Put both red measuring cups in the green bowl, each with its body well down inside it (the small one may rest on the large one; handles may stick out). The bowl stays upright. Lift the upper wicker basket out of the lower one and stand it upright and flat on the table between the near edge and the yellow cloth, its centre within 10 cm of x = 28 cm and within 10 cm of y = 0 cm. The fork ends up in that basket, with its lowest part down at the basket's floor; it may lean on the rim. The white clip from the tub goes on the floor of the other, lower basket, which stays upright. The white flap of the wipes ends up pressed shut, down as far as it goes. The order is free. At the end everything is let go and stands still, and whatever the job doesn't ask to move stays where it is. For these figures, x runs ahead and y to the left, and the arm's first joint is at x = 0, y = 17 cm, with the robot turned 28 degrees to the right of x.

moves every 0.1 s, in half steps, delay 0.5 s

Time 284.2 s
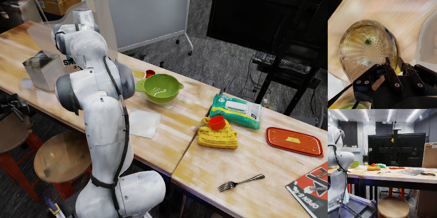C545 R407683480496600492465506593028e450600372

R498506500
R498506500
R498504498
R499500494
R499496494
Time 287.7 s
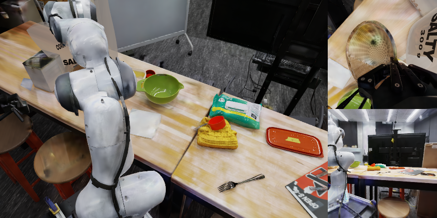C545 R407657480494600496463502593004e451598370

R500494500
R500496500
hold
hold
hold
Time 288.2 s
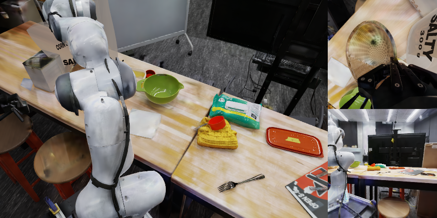C545 R407656480494600494463504593004e451599371

hold
R510500500e503494494
R543500497501500496496e514486488
R594500493499502492496e528472478
R656502484498502486496e547456461
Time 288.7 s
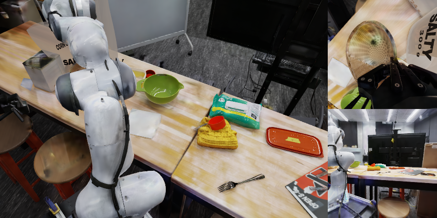C545 R407656480494600493464504593004e451599372

R716502463495502481496e564438439
R762502432491502478496e576422415
R697500432494500485496e557432420
R710502402492498485496e558426402
R727510370489498482496e557424381
R676512388492496485496e543438397
R701518358490498486496e543436379
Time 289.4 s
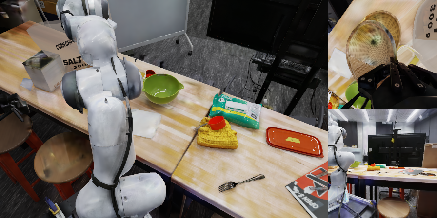C545 R433657481501600491469508595004e457596369

R716526324486498486496e538436360
R665526354492496489496e527450383
R674532323489496492496e521450366
R668540294487494492496e511456352
R624536333491492493496e504466375
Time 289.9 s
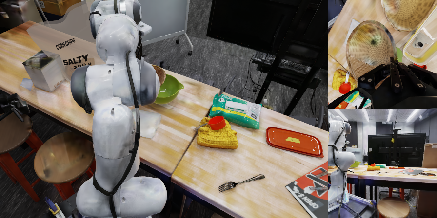C545 R468657468507598484473517595004e467587358

R621542311490492496496e497470364
R609548297490492498496e488476358
R604558276488492498496e481480351
R588562275490492500496e472486354
R562560297491490503496e467492365
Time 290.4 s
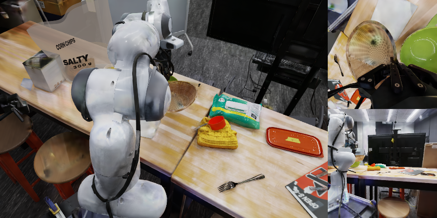C545 R506661436512595471478531592004e473580340

R536552338496488501496e465498385
R516540387500488500496e469500412
R504530434502488498496e478502436
R500522464504488499496
R501518480504488499496
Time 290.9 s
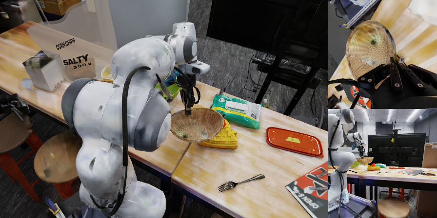C545 R524667405510591461480541589004e473577324

R502516486504488499496
R504516488505490497496
R504516488505490497496
R502514486504492499496
R500508488502494500496
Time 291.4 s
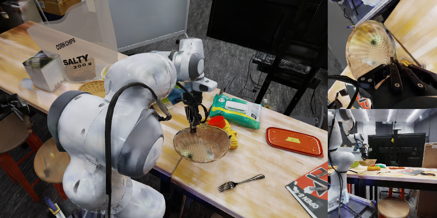C545 R527671389509590458478543588004e470576314

R499504492
hold
hold
R499500504
R499500504
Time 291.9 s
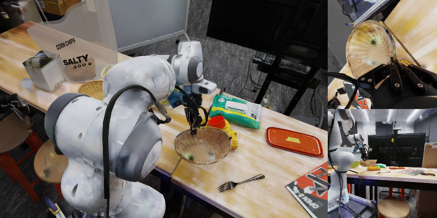C545 R528673387511591460475542588004e469576312

hold
hold
hold
R502530502
R502554502
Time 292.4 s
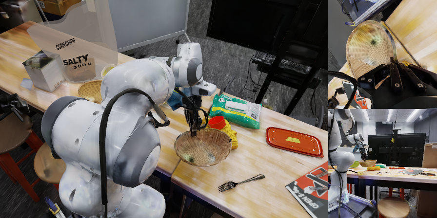C545 R528673387511591460474541587004e469576310

R502558502
R500562500
R500556500
R500550500
R500544500
R500536500
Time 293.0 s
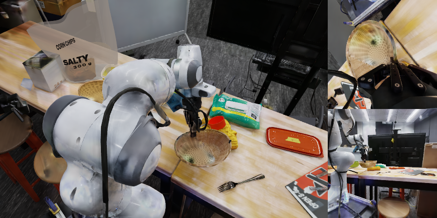C545 R528678387511591461473541587004e469576311

R500530500
R500526500
R500524498
R502524498
R502526498
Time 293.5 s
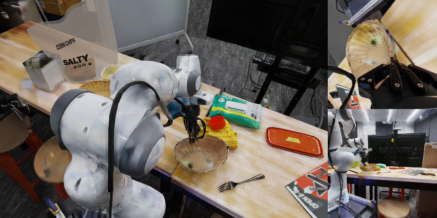C545 R528686387511591460473541587004e471576315

R502520498
R500514500
R500508500
R500506500
R500504500
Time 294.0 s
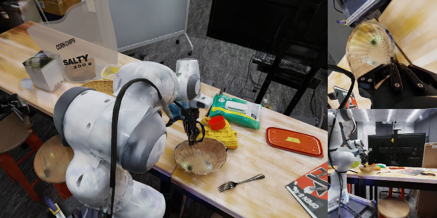C545 R528690387511591460473541587004e472576317

R500504500
R500504498
R500504498
hold
hold
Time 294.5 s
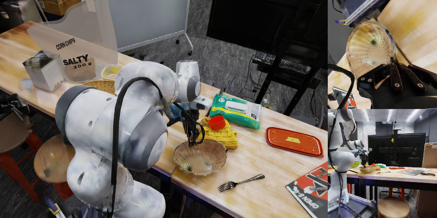C545 R528691387511591460473541587004e472576317

hold
hold
hold
hold
R500502500500500500531
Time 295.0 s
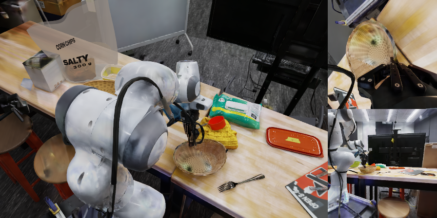C545 R528691387511591460475541587004e472576317

R498502500500500500531
R500502498500500500529
R502498500500500500519
R499454518500500500510
R494416536
R493418533
R491434521
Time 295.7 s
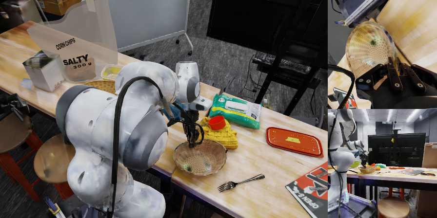C545 R527693387511591460475542587024e472576318

R487460508
R484478498499502506500
R486486498
R488490498
R492494499
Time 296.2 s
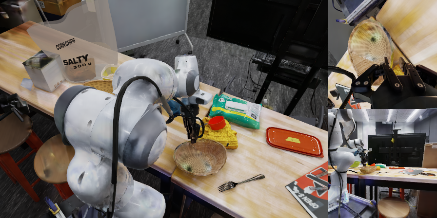C545 R528685391514591461475541588034e472576317

R496498499
R500500500
hold
hold
hold
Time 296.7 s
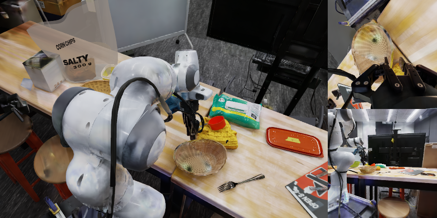C545 R526682391512591460475541588034e471576317

hold
hold
hold
hold
R506500499e500500502
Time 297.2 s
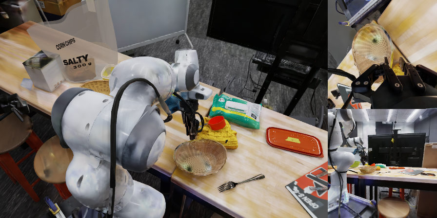C545 R526682391511591460475541588034e471576316

R520500491503500505500e500500498
R541498482507500509500e499500494
R568494468514502516500e496500489
R594490454521502520500e492500485
R614486443527502519500e487500482
R625484429532502515500e483500479
R629480417535500512500e479500480
R628476407536500506500e475500482
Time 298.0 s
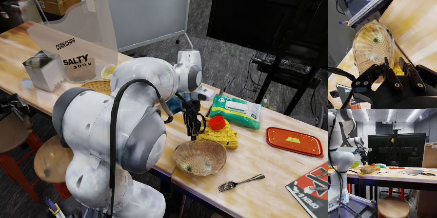C545 R530682389508592461473539588034e471576315

R623474398536498502500e472502485
R616472393533498497500e471502489
R604474395530498493500e473502494
R588476405524500490500e476502496
R569480422518500489500e480500499
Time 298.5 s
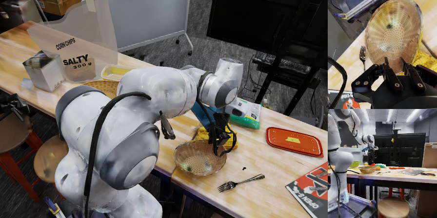C545 R552679374495598479470519594034e469576312

R547486447512500490500e484500501
R530492474507500491500e489500504
R517498493503500492500
R512502500501500494500
R510504500
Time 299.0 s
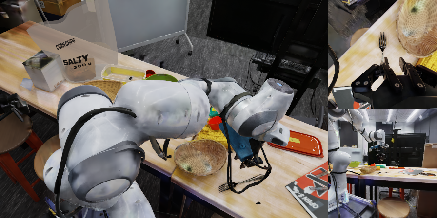C545 R568674355496600496470503595034e465576310

R510504500
R510504500
R509504497
R505506497
R502506498
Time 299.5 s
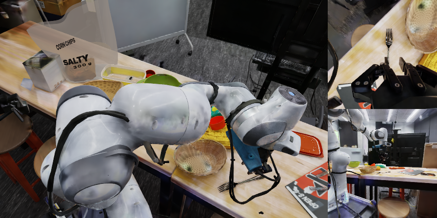C545 R572672351498600500470500595034e464577310

R500504498
R500502500
hold
hold
hold
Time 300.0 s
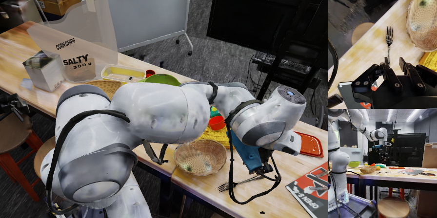C545 R573672350500600500470500595034e464576310

R502530502
R502560502
R502566502
R502582500500498502493
R504584501500498502493
R504574499500500500495
R502568498
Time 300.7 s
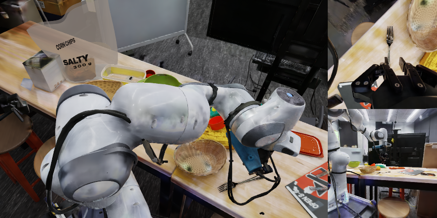C545 R573675351501600500470500595034e465576311

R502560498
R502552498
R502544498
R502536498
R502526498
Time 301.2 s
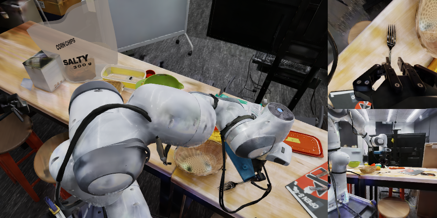C545 R573690351500600499469501595027e469576314

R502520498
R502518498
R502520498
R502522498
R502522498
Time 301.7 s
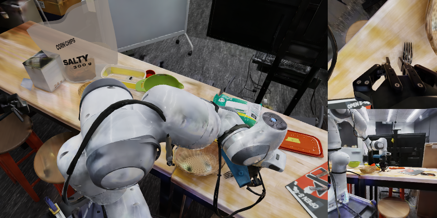C545 R573698351501600499470501595027e473576316

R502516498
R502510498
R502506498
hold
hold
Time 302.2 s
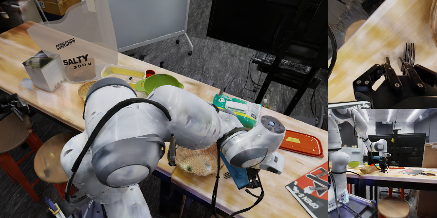C545 R573701351501600500470501595027e475576317

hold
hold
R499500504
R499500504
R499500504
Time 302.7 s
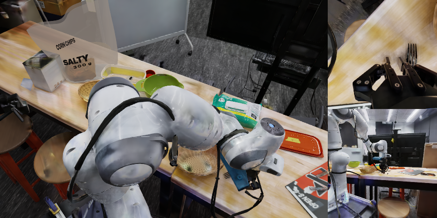C545 R574703350501600500470501595027e476576317

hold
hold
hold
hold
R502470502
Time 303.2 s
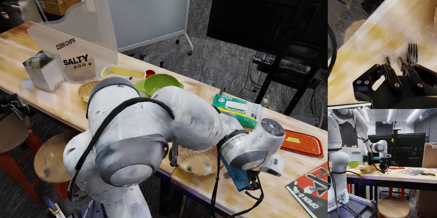C545 R574703351500600500470500595027e476576317

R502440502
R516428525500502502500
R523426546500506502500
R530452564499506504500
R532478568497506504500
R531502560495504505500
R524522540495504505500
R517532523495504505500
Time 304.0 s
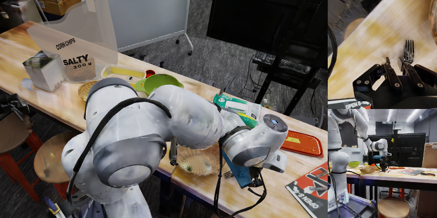C545 R577696354502600501470500595027e476576317

R512532512497504506500
R511524508
R511518508
R509514506
R507512505
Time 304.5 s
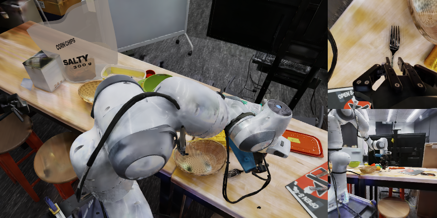C545 R581696364501600501470500595027e481577321

R507512505
R505514505
R505510505
R503504505
R504500503
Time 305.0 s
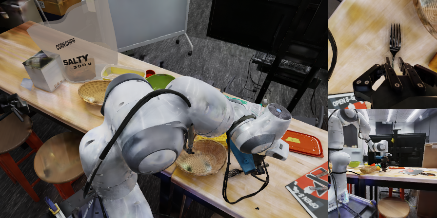C545 R581701364499600500471500596027e485578323

R502500502
hold
R502500502
hold
hold
